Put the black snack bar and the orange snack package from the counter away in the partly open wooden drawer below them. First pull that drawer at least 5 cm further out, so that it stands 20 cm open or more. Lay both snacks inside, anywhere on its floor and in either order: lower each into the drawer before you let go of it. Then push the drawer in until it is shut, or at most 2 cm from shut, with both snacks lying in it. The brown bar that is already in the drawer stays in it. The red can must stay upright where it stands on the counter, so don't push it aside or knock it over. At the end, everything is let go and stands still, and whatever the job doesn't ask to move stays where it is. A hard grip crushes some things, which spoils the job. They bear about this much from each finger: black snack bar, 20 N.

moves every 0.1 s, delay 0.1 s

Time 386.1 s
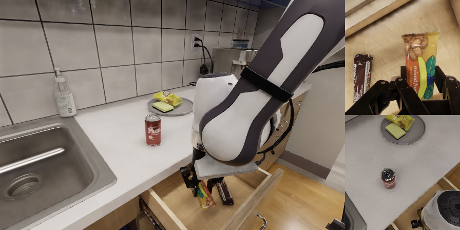C524 R529606338501600498403500476043e584452290

R499540498
R499541498
R499539498
R498533499
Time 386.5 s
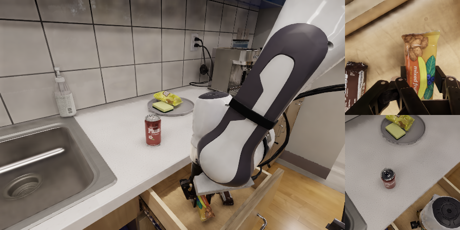C524 R529618338501600498403500476043e578459294

R498526499
R497516498499499501540
R498507498499499501540
R498503497499500501540
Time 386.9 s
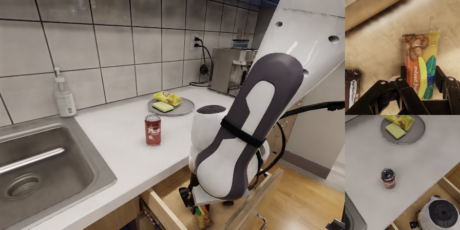C524 R529624339501600498403500476051e575464297

R500503496499500501537
R500502496499500501527
R500501496499500501518
R501500497499500501509
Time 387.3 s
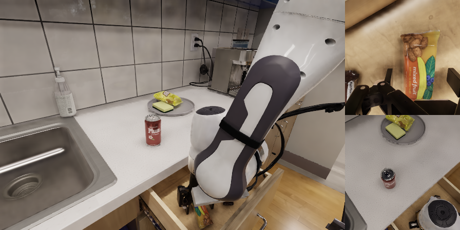C524 R529625338500600498403500476087e575464298

R501500498
R502499498
R502499498
R501499498
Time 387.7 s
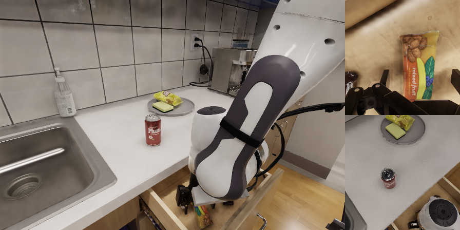C524 R528625338500600497403499476087e575464299

R501500498
R502500498
R502499498
R502499499
hold
R500493500
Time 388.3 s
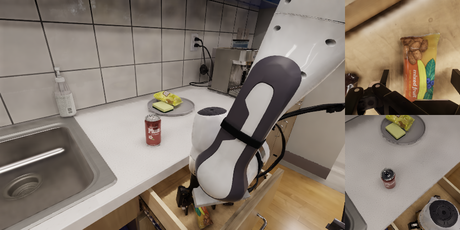C524 R529625338500600497403499476087e576464298

R500487500
R500470500
R501455499
R503437498499498499500
R505425495498496498500
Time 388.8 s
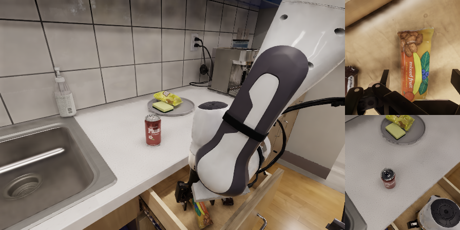C524 R527617339498600499403498475087e579459295

R511420492497492497500
R518420488496489496500
R530435482496489496460
R540450477496489496460
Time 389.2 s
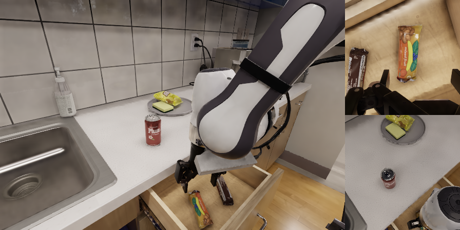C524 R528596338499600496406498467086e589448287

R540467477497491496460
R544480474497491496460
R546489473497490496460
R547493472497490497462
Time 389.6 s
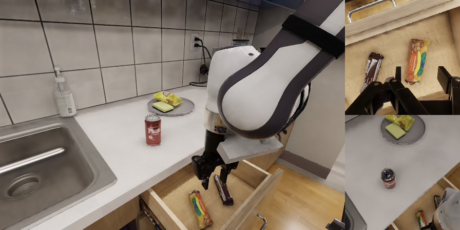C524 R538590332501600494409498458045e598441280

R548494472497490497472
R548493473498490498482
R545493474499490498492
R544493475499490499500
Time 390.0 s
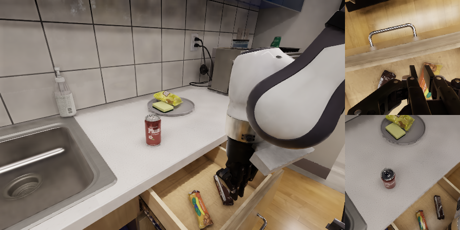C524 R552591324505599490414499449017e604438276

R541493477500491499500
R537493481500492500500
R532493485500493500500
R523493492501495500500
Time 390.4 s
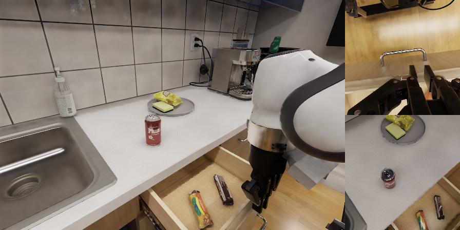C524 R563591317507599489419499442018e609436271

R519494495501496500500
R516494497501497500500
R516495497501497500500
R514495498502497500500
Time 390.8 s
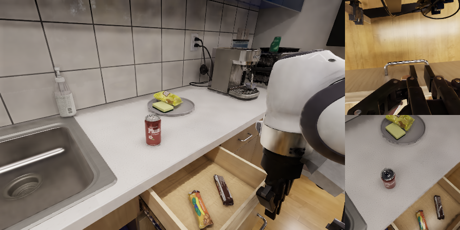C524 R567591314507599488420498439018e612435268

R513495499502497500500
R513495500502497500500
R513495500501497500500
R513495501501497500500
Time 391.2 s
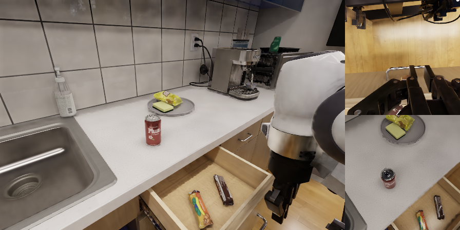C524 R570591312507599488422498438018e614434267

R510495503
R507495504
R505495505
R504495505
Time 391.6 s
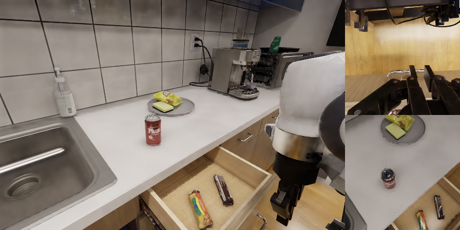C524 R571591311507599488423498436018e615434266

R504495505
R504495505
R503496503
R502498501
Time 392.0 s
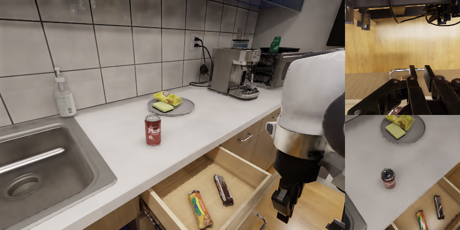C524 R572590313507599489423498436018e616434265

hold
hold
hold
hold
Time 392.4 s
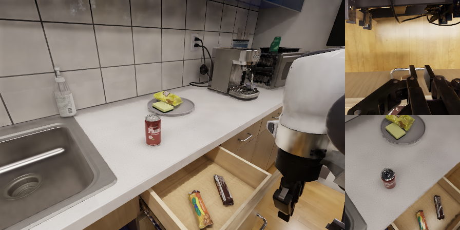C524 R572589313507599489424499436018e616434265

hold
R500513499501501500500
R500526499
R499540499502501501500
R499551500503500502500
R498558500503500502500
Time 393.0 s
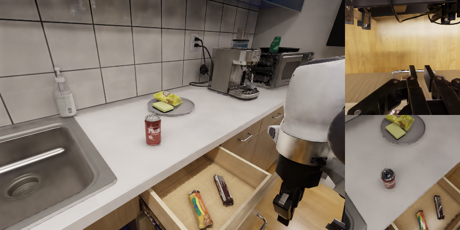C524 R573596313506600492423499436018e612435270

R497547499
R496548499501500501500
R495549501502501502500
R493546503502501503500
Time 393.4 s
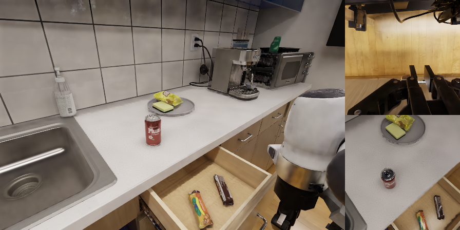C524 R574608311504600495423500436018e601441282

R494548504502501503500
R495548505502500503500
R492538509503500503500
R489529512503500503500
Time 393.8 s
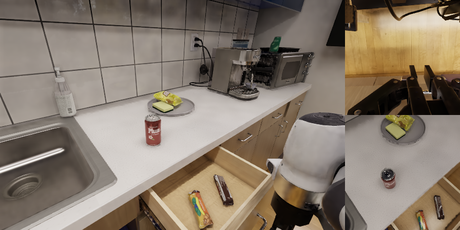C524 R573618311501600497423499436018e593448292

R486519516504500504500
R484512518505500505500
R485509519506500505500
R485507518506499505500
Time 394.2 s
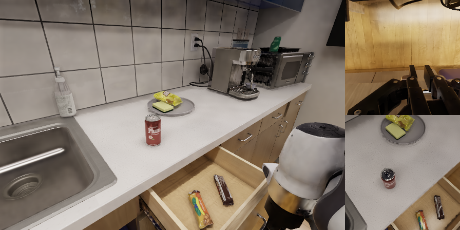C524 R570621315497600501423499437018e589453297

R482508522506499505500
R477508527506499505500
R468507537508499507500
R460507546509499508500
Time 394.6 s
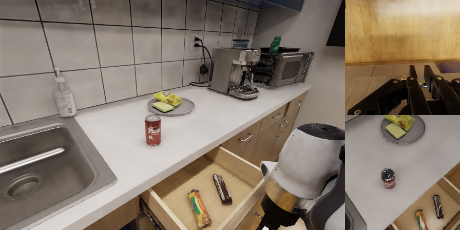C524 R567621319494600505423499436018e588455298

R459507547509500508500
R457507550510500508500
R457507550510500508500
R460507547509499507500
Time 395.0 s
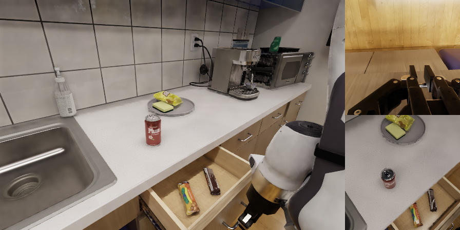C524 R558621329488599512423498436018e586458301

R460507547509499507500
R459507548510499508500
R462506545509499507500
R460506547510499508500
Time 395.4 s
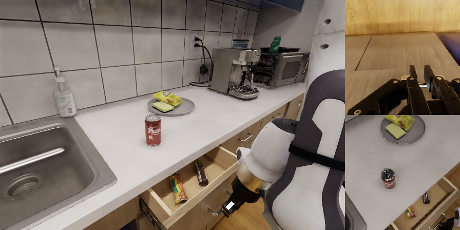C524 R549622339483597518423498436018e584461303

R459506548510499508500
R461506546510499508500
R460506548510499508500
R459506549510499508500
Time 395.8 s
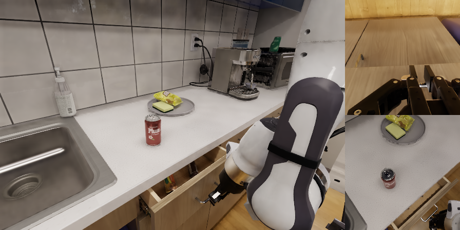C524 R540622349477594524423497436018e582466306

R462506545509499507500
R465506542509499506500
R467506539508499506500
R471506536507499505500
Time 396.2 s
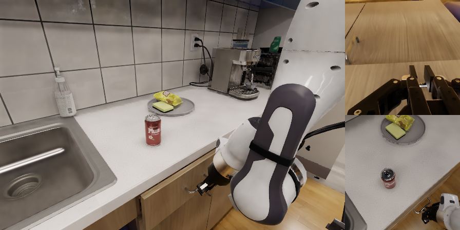C524 R532622358473592529423497436018e580470308

R473506533506499504500
R476506530505499503500
R478506527505499502500
R483506521504499502500
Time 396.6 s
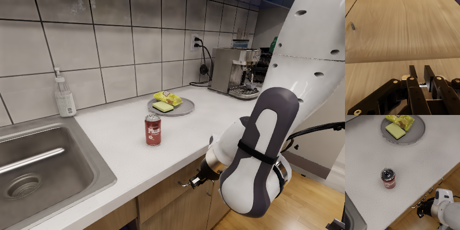C524 R527622364470590532423497436018e579473310

R487506517503499501500
R493505509
R497503505501499500500
R506501495499499498500
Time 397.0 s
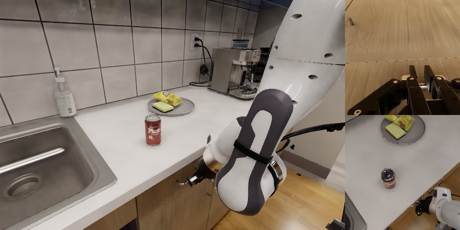C524 R526622365470590532423497436018e578473310

R515499484497499496500
R523492474495499494540
R530485465493498493540
R530482465493498493540
R529467466492499492540
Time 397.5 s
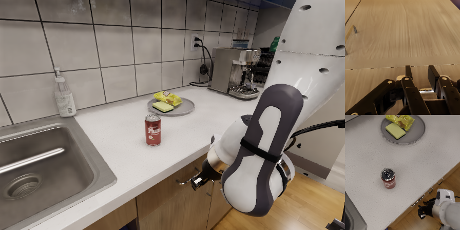C524 R531620360473592528423497436038e581468307

R528456467491499491540
R525447470490499491539
R523441472490499491530
R517456477493499493521
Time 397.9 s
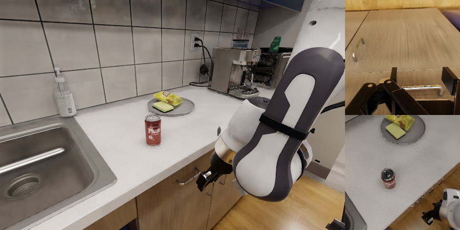C524 R537608353480596520423497436076e587456299

R513473482496499495511
R508490485497499497500
R505502487498499498500
R503506490
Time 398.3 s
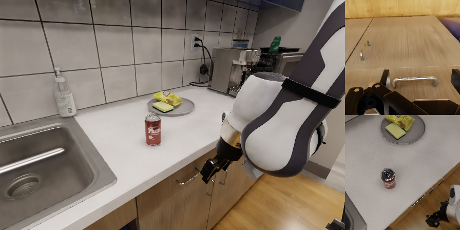C524 R540600351483597518423498436087e593448292

R501505492
R499504495
R499502498
hold
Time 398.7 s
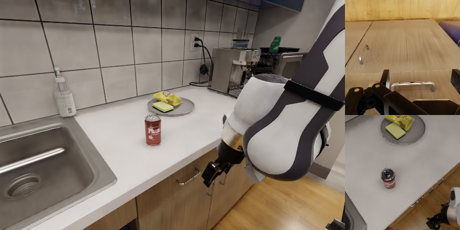C524 R540601349483597517423498436087e593448291

hold
R500501502
R499501502
R499501501
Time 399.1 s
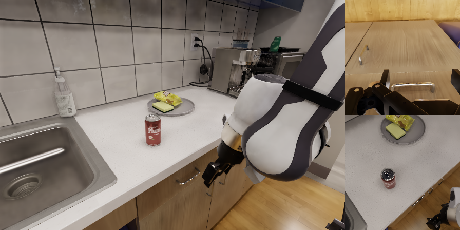C524 R541601349484597517424498436087e593448291

R498501501
R498501501
R499501501
R499501501
R499501502
R499500502
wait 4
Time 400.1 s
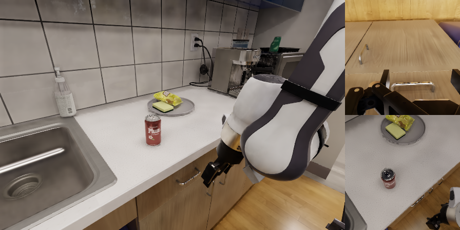C524 R540601349483597517424498436087e592448291

hold
hold
hold
hold
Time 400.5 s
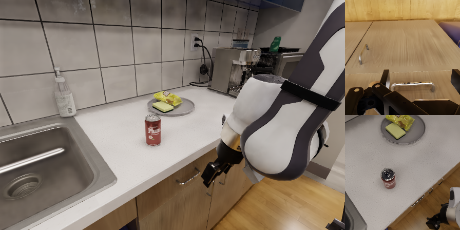C524 R540601349484597517424498436087e592448291

hold
hold
hold
hold
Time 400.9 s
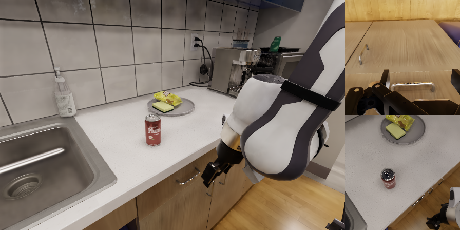C524 R540601349484597517424498436087e592448291

hold
hold
hold
hold
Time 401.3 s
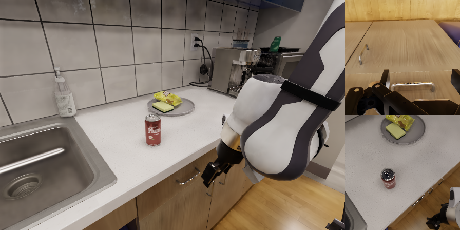C524 R540601349484597517424498436087e592448291

done
